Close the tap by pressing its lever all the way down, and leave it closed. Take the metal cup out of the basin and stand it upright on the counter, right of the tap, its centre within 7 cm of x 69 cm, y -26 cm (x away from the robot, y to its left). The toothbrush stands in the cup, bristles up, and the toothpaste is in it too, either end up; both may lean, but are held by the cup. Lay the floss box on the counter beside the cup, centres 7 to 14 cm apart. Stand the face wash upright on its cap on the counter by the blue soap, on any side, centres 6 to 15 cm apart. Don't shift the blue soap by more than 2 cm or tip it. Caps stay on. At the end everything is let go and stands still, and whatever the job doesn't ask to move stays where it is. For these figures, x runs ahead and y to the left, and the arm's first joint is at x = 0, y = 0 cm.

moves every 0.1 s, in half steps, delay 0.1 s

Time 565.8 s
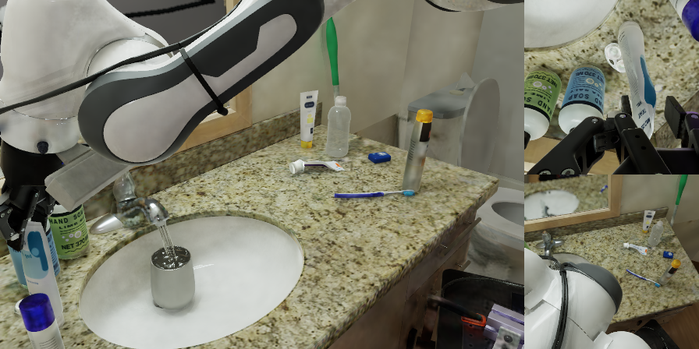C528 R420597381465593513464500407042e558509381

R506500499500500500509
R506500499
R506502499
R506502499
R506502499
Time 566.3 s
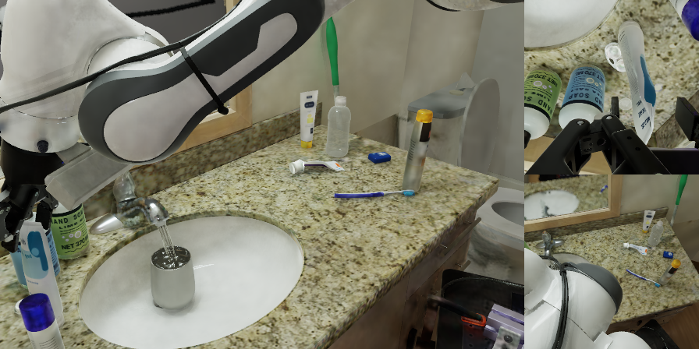C528 R420597381465593513464500407055e558509381

R503502500
hold
hold
R510472497
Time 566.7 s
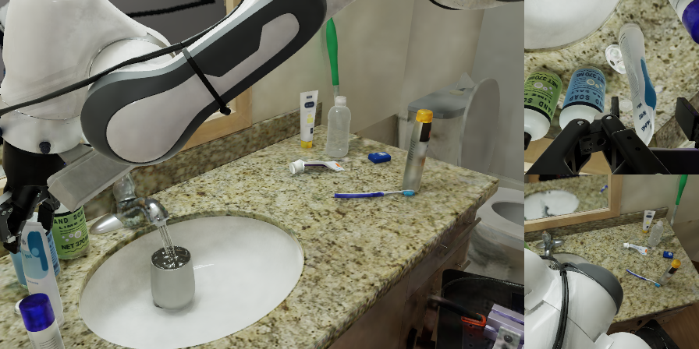C528 R421597381465593514464500407055e559508381

R519444492
R538410496498500499460
R558388499498502496460
R590380527498506493460
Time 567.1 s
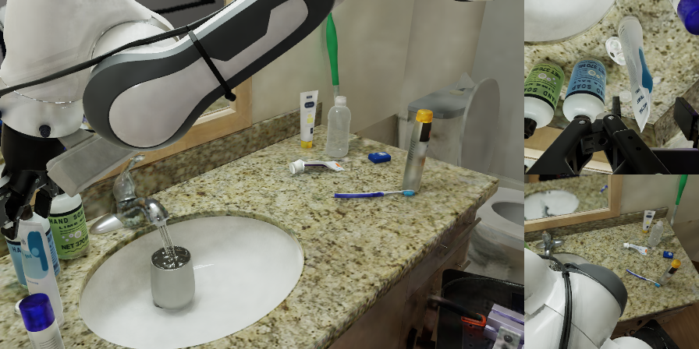C528 R421591381463592514464500407053e561506381

R613380553499508492464
R626404592497512490474
R630428620497514490485
R614476644497516490494
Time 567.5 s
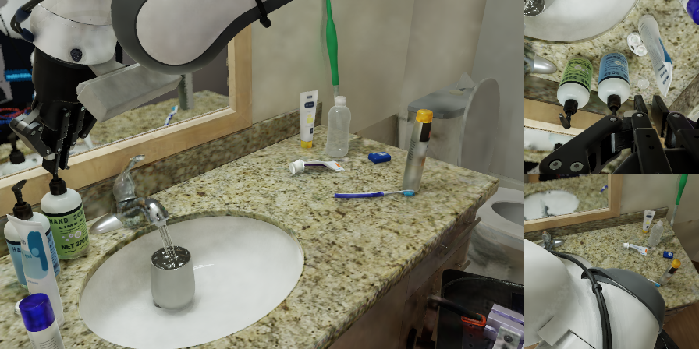C528 R434571390464592516457499410010e575495379

R595514657496516492500
R565550659496514492500
R538570659495512494500
R503582655495512496500
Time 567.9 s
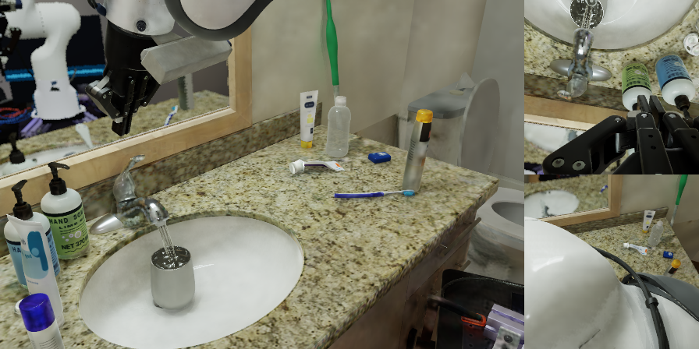C528 R449571416470593521447501415007e584491381

R476588652494512498500
R450588640493510500500
R427584633494508501500
R419570611496506499500
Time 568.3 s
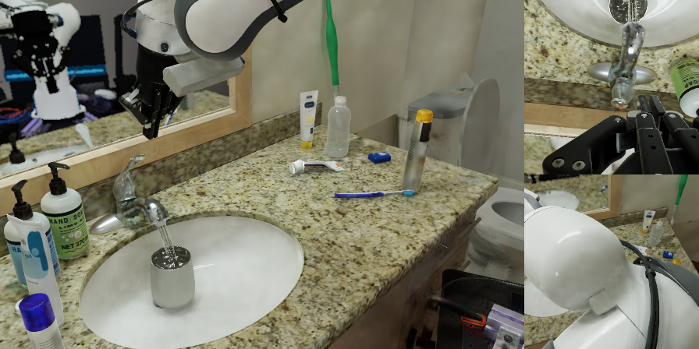C528 R452583439473594522439501421007e579495388

R416560595
R428540559
R445522533
R461510516
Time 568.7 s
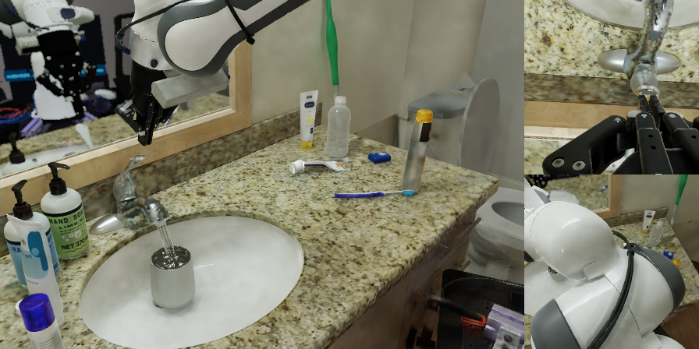C528 R446591452474594523435500424007e571502395

R471502508
R478502503
R480504503
R482504501
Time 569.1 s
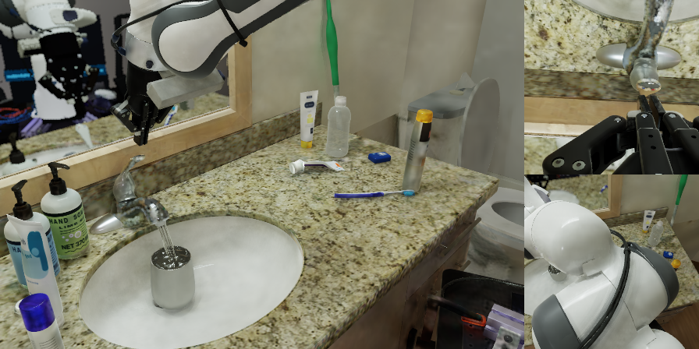C528 R443592453473594522436500423007e569505397

R482500501
R486496502
R493492502
R499492502
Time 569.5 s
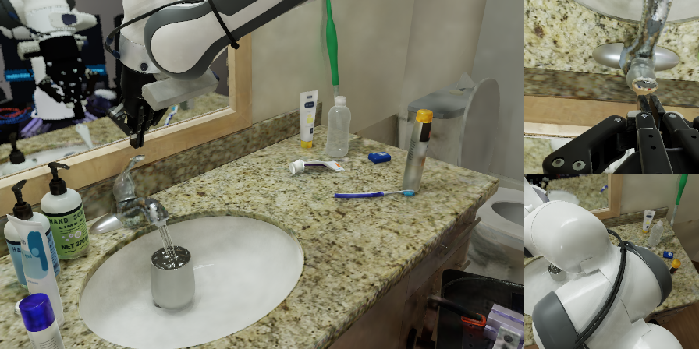C528 R441593453474594521437500422007e567507398

R502494501
R504498498
R504500498
R504500498
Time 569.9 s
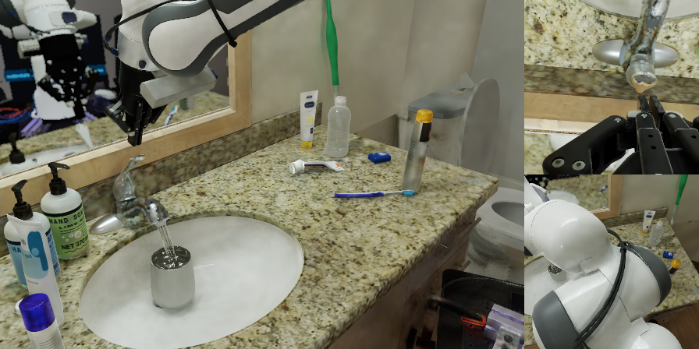C528 R440592454474594521437500422007e566507398

R504500498
R504500498
R504500498
R504500498
R504500498
R504500498
R498514503
R492526507
R490538510
R487546510
R496542502
R502536494
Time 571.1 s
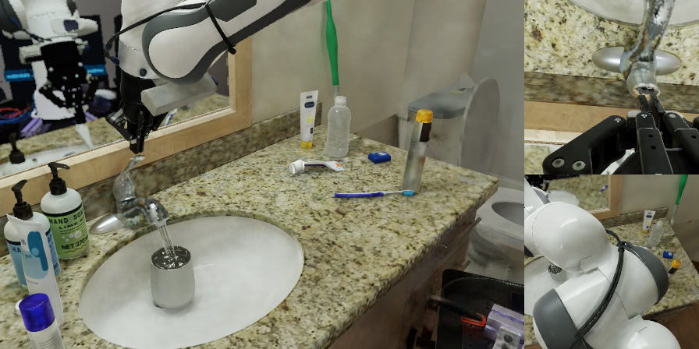C528 R441595453475595520437501422007e566508398

R512534487
R523542480
R530546477
R534548475
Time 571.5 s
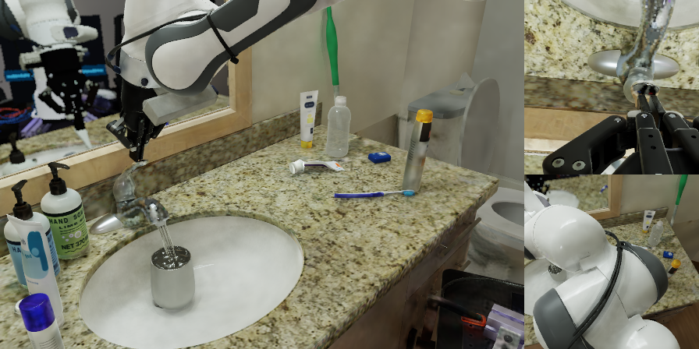C528 R441600452474594520438500421007e565508399

R531546478
R528544483502506501500
R521532488503506502500
R516522495503504502500
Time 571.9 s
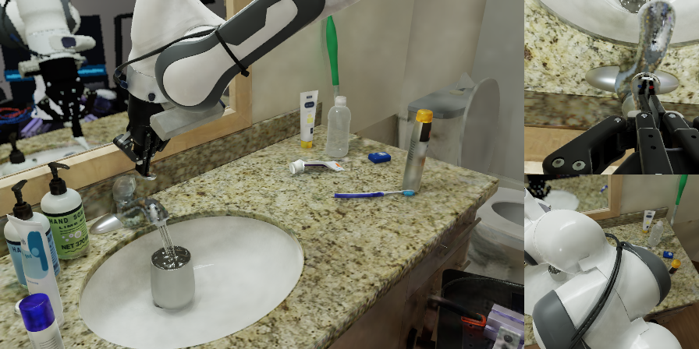C528 R444605449474595520438499421007e566507398

R511514498503504502500
R511514498
R511514498
R511514498
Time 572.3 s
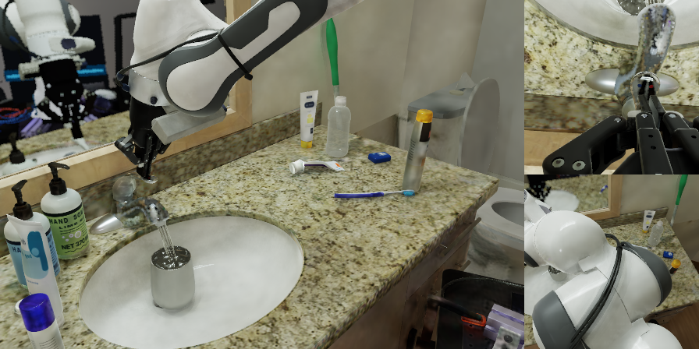C528 R444605449474594520438499422007e567507398

R511514498
R511514498
R511514498
R510514500
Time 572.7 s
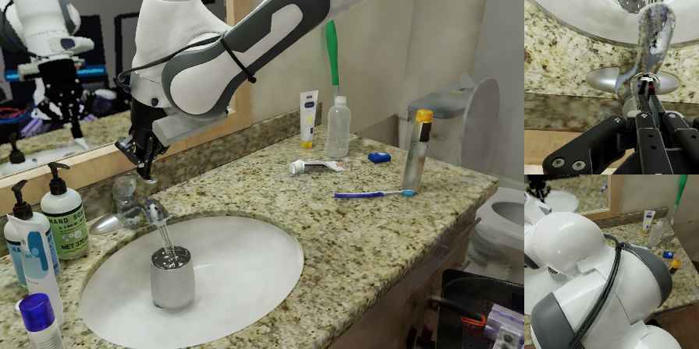C528 R444605449472594521437499422007e567506397

R510514500
R508514499
R508514499
R524494485500502497500
R540474470501504498500
R573470437508518503500
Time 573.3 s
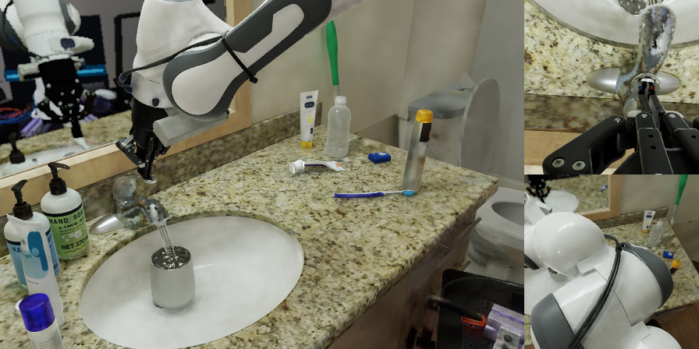C528 R445605448473594522436499423007e568505396

R599464409514530508500
R606478399520542513532
R587480415516536515532
R579492425517538518530
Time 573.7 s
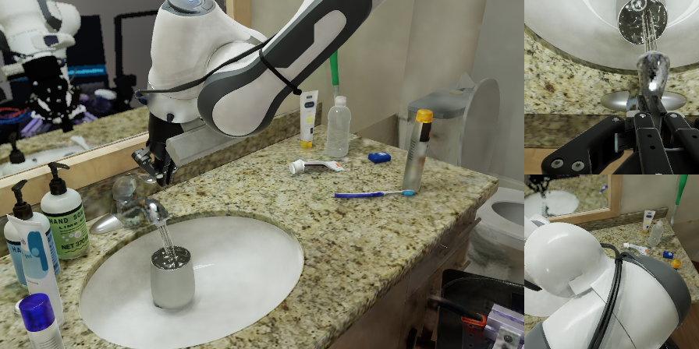C528 R457606437476592532426504433014e574498388

R557492451514530518520
R535532474516536519511
R511536488514530518500
R493574500516538519500
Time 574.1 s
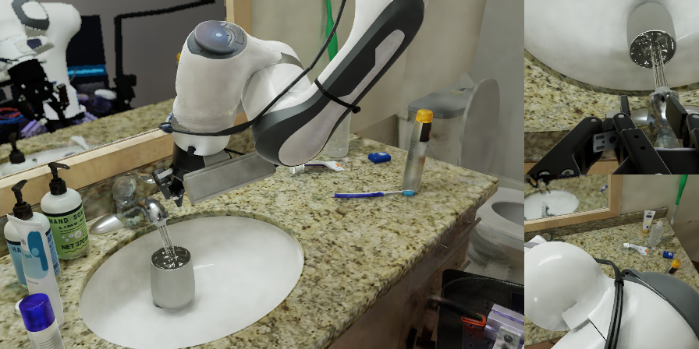C528 R469610429478587544415505448039e580493381

R479562504512528517500
R471586508517534518500
R469604512521540518500
R462602514522542517500
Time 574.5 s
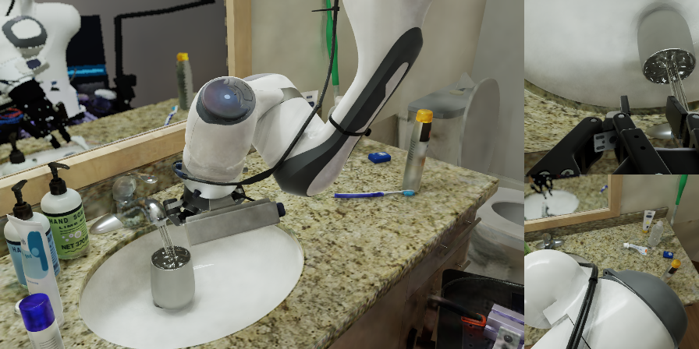C528 R473623428481583553407502464039e573497380

R455594514522538517500
R448556513518524513500
R444522515513512510500
R445496516510506507500
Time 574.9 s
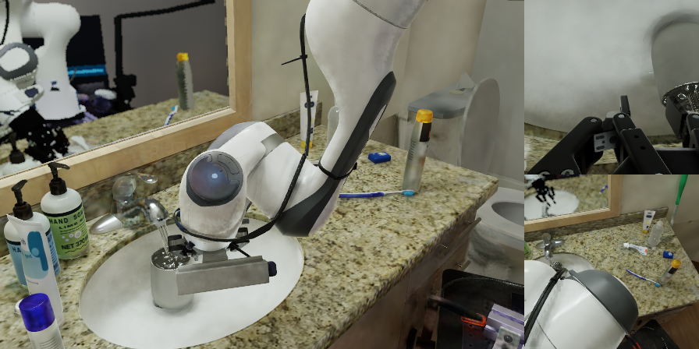C528 R475638428487578561402499480039e563504377

R450480517507502508500
R454478515505500506500
R457480510506500505500
R464486508505500504500
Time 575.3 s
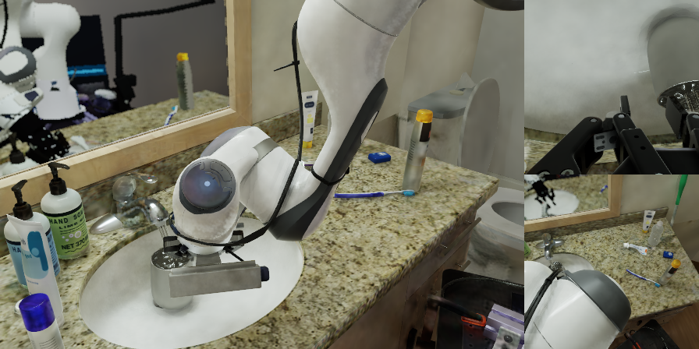C528 R472639429487576563402498482039e561506377

R473494502
R484502498
R494504498
hold
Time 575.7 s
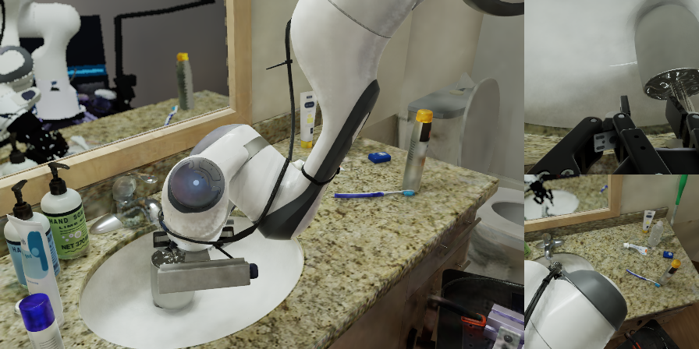C528 R468637430486575565402496482039e560507377

hold
R504498498
R504498498
R503498500
R504498501
R504498501
R504498501
R504498501
R503498500
R504498498
R502496497
R502496497
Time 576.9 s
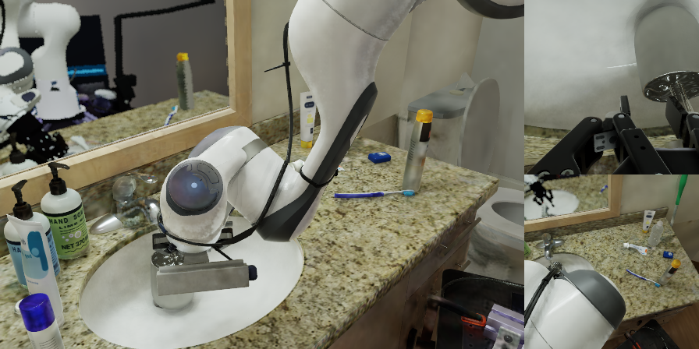C528 R468638430486575565402497482039e559508377

R495518516503500502500
R488542533505500506500
R481560548508500509500
R472576557508498509500
R466578555505496506500
R463572550504496505500
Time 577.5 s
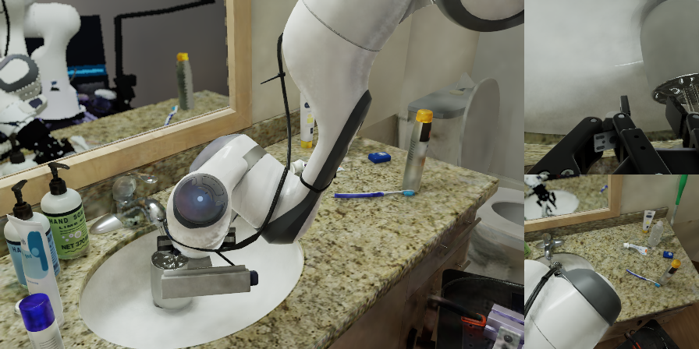C528 R469643435485572568401495484039e556511378

R466558539501496506500
R466546532501496506500
R470532520499494504500
R473524512499494504500
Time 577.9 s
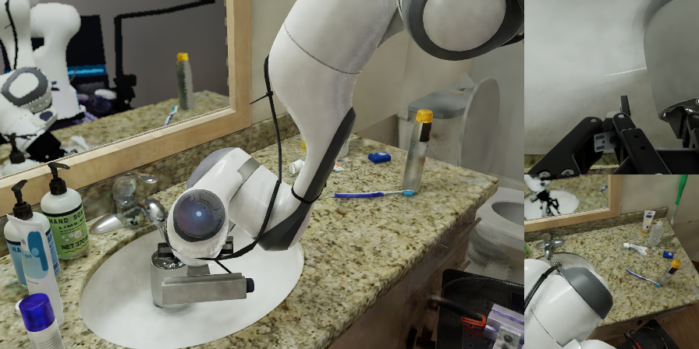C528 R467650441485571569401495484039e551517380

R478518506499494504460
R481516506500494503460
R482514504500496503463
R484516505500496503473
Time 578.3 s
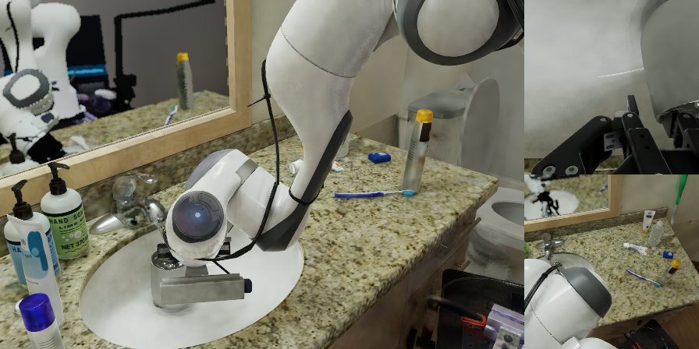C528 R466650442484571569402494484021e550518380

R486514505500496503483
R490512503499498502492
R497512498500498500492
R501510496500500500492
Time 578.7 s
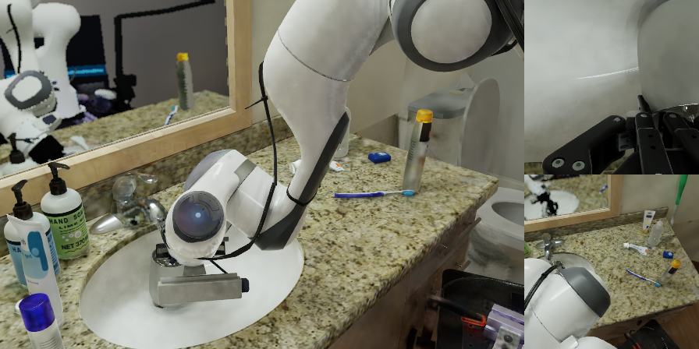C528 R463651443482571568402492482008e550519380

R504510495
R505510494
R506508495
R506508495
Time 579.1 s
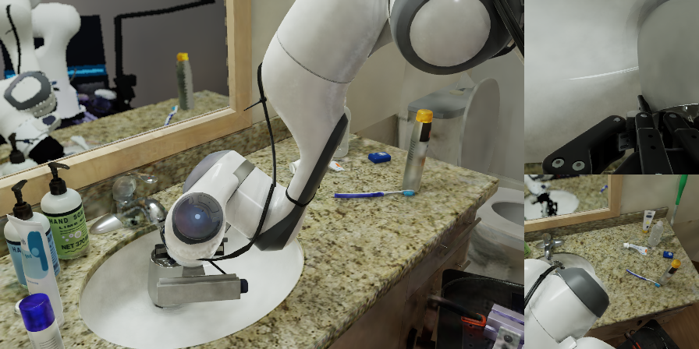C528 R463651443482570569402492482008e549520380

R506508495
R506508495
R506508495
R506508495
R506508495
R506508495
R506508495
R506508495
R506508495
R506508495
R506508495
R506508495
R506508495
R533496490
R560484483
R601466476
R637448468
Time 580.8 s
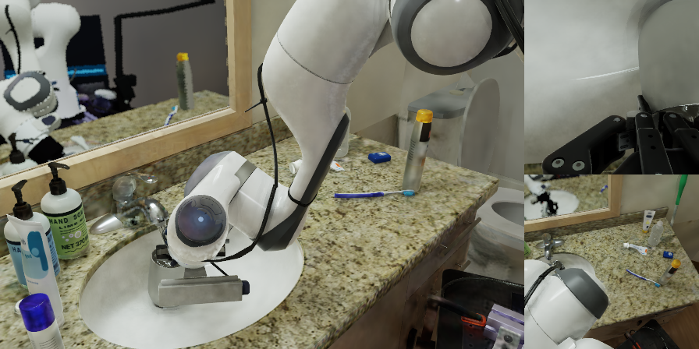C528 R464651442481570569402491481008e550518379

R654418468496504495492
R657392471495506496492
R634346488494516498492
R612306507494522498492
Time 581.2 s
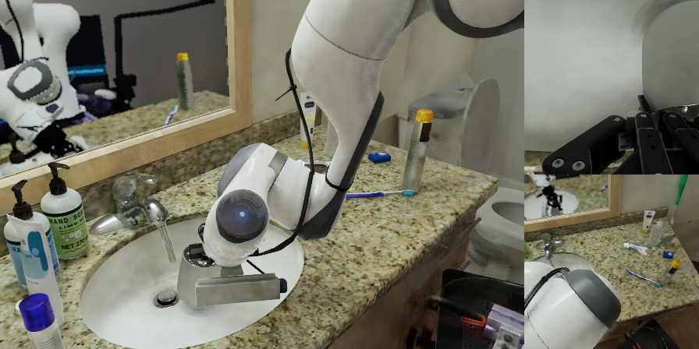C528 R482647439484571568402494483007e558509378

R590278533494530495492
R580268550493536492492
R569292587492540491492
R561324619488542489492
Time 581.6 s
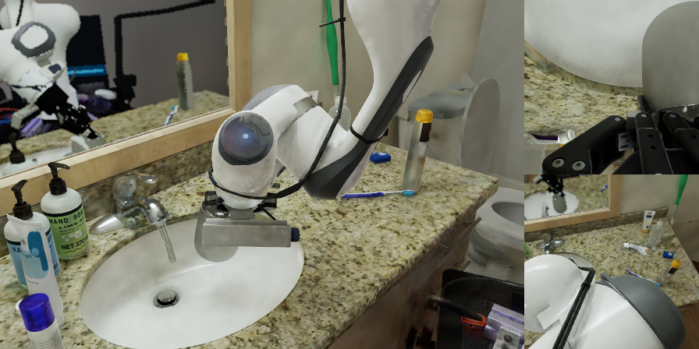C528 R491621445495573568400494499007e575495378

R544378651488540489492
R524420674488540489492
R510456670490534490492
R496480658491530488492
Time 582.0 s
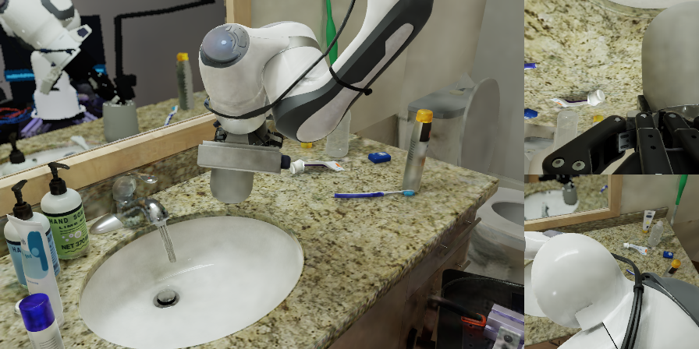C528 R497604466511577563402497520007e582493382

R490504623494524488492
R486518595494518488492
R487530553494512491492
R492534527496506492492
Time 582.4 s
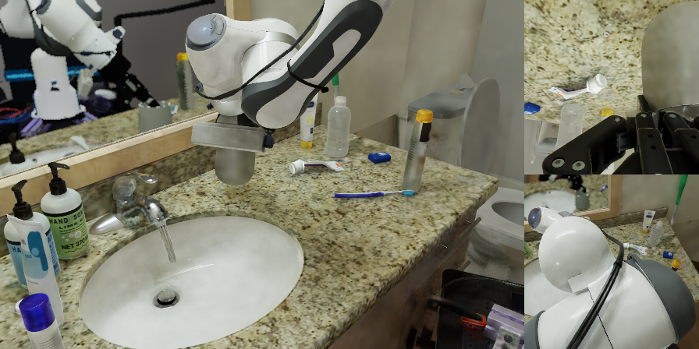C528 R497606485520578559405500532007e572499388

R497526510496504495492
R500514503
R499504502
R499500502
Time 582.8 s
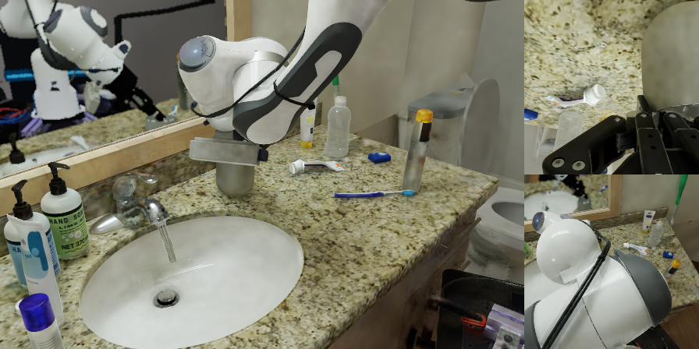C528 R496614487523577559406504533007e566504390

hold
hold
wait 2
R501500498496502502528
R501500498497502500528
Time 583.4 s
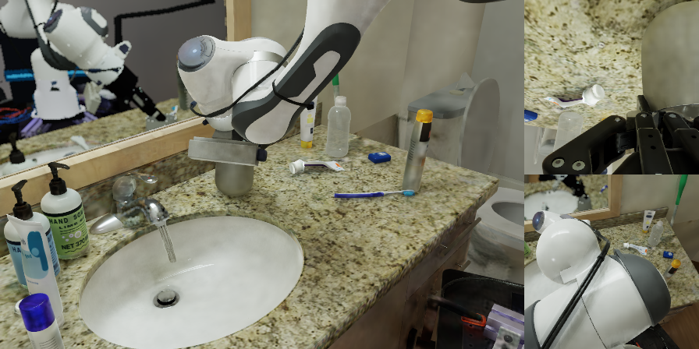C528 R496614488523577559406503534007e566505391

R501500498497500500528
R500494500498498499518
R498490499498498499509
R498488499
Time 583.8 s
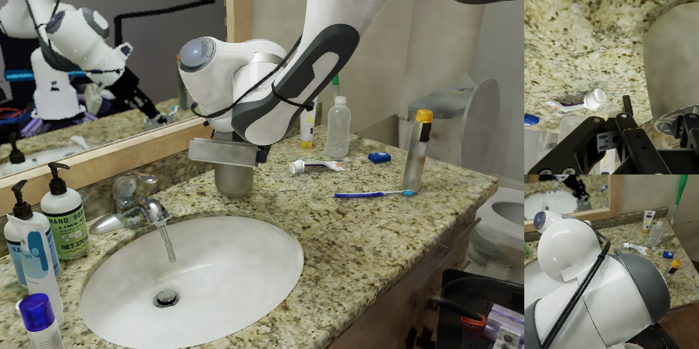C528 R496615488524578558406503535035e566505391

R498490499
R501492498
R504494498
R505496496
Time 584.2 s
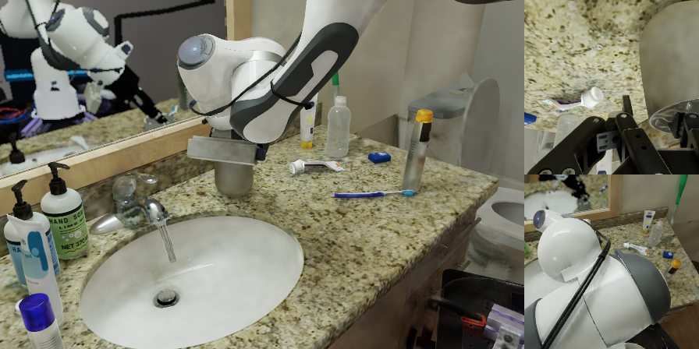C528 R495614488523578558406503534035e566505391

R505496496
R505496496
R498472479
R492448461
R518426466493494500540
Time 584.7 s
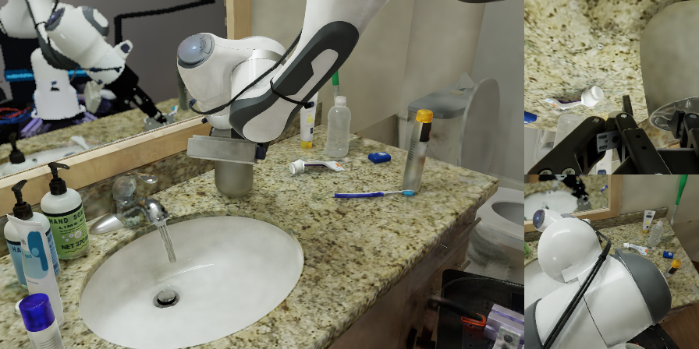C528 R495613487523579557406503534035e567504391

R548412479486488502540
R606436519476482502540
R653464553468476503532
R678500576462472507523
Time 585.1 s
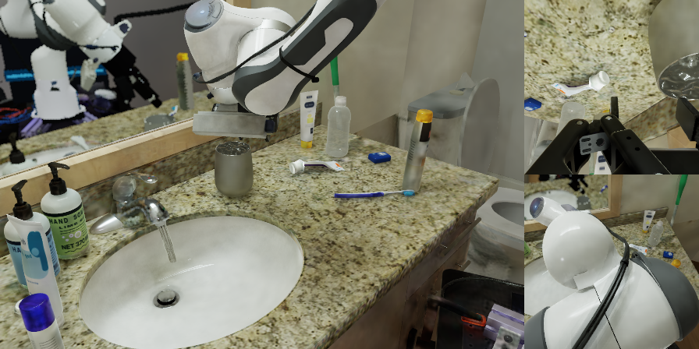C528 R500602487521582553404506528061e575498390

R683524586463470510513
R677540584463468510500
R668548579464468508500
R659552578466468509500
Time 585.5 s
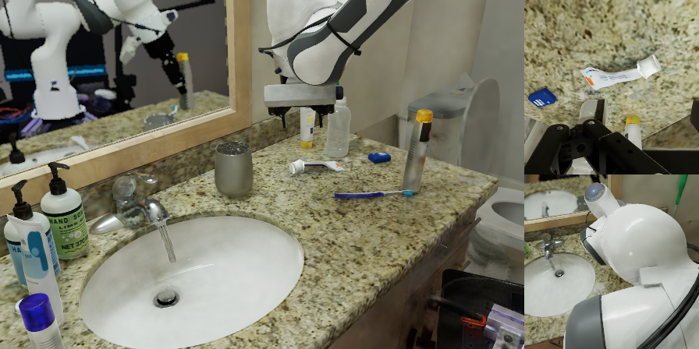C528 R528603502513592537401508513079e588493395

R654554581467468508500
R649556588467468508500
R649562595468468506500
R639562598469470504500
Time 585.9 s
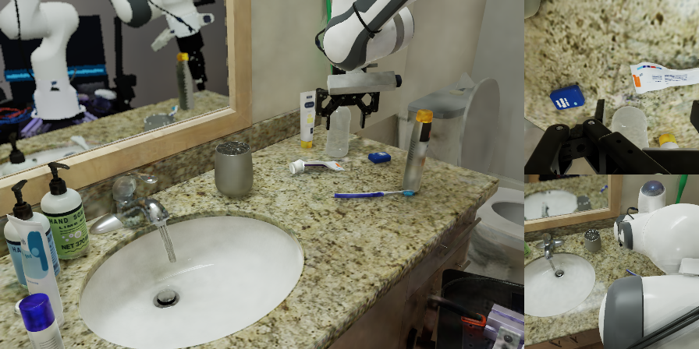C528 R554609513503598519400504496079e595494403

R631562599469472502500
R605558589474478501500
R584552581478482499500
R547540558487488498500
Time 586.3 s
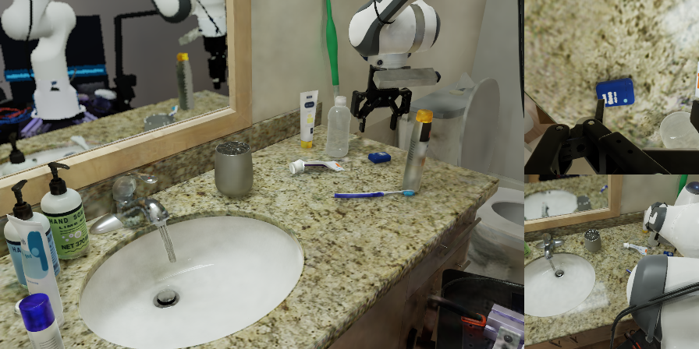C528 R575615524499600505402500481079e597499414

R518530539492494497500
R500520523
R496514515
R500510513
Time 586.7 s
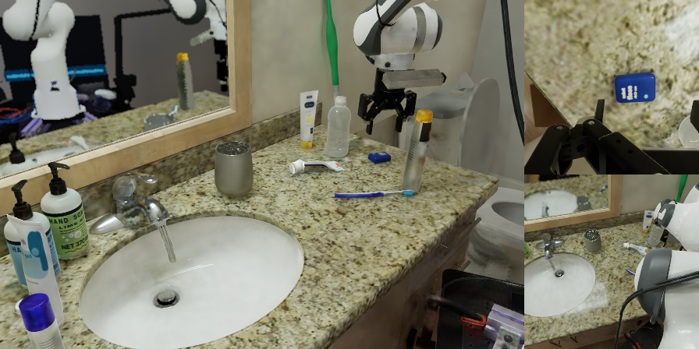C528 R579619528499600500403499477079e597504420

R506510512
R507512510
R508510509
R506508505
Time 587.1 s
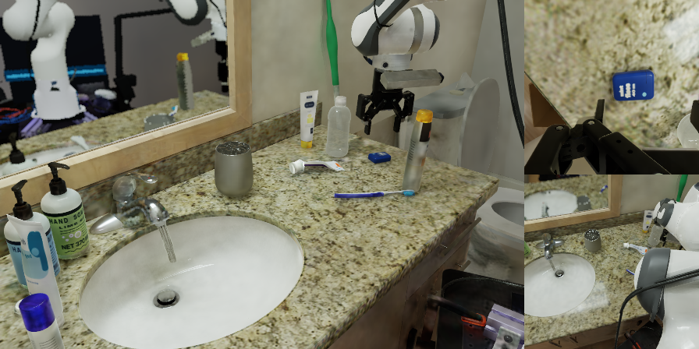C528 R579619529499600500403499476079e597505421

R503502502
hold
R498496499
R500496497
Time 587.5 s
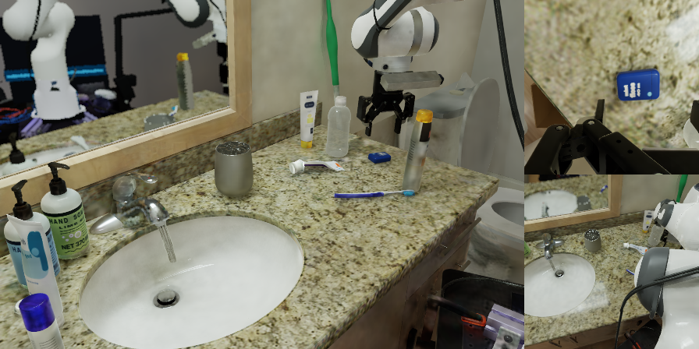C528 R580620530500600500403500477079e596506422

R500498497
R501498496
R501498496
R501498496
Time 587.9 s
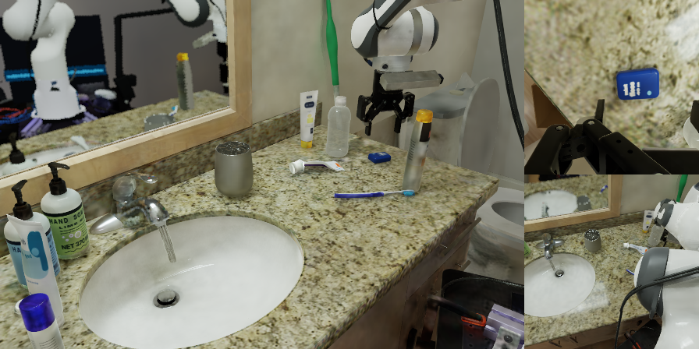C528 R579620530500600500402500478079e596506422

R501498496
R501498496
R502524497500492500500
R504550498500486500500
R504572498500482500500
R503586502502482501500
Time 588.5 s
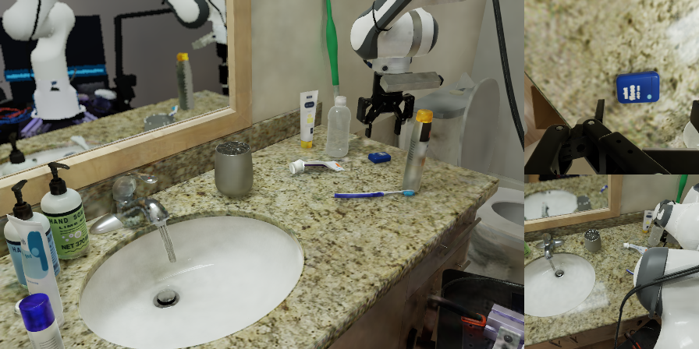C528 R580622529500600499403500476079e596506423

R500582507503486502500
R497574510503490502500
R496556512504492505500
R496542512504494505500
